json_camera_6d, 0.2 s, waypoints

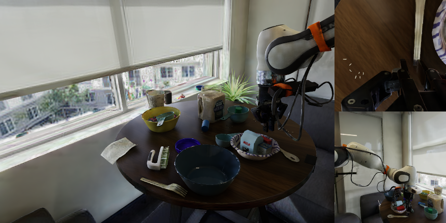R 375 60 736, 13 94 31, -97 19 -18, 21. Camera 412, -8 -92 -38
{"arm": {"position": [0.375, 0.060, 0.736], "rotation": [0.228, 0.280, -0.933, -0.965, 0.189, -0.179], "gripper": 0.021}}

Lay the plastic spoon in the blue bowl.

{"arm": {"position": [0.366, 0.080, 0.742], "rotation": [0.246, 0.267, -0.932, -0.964, 0.169, -0.206], "gripper": 0.021}}
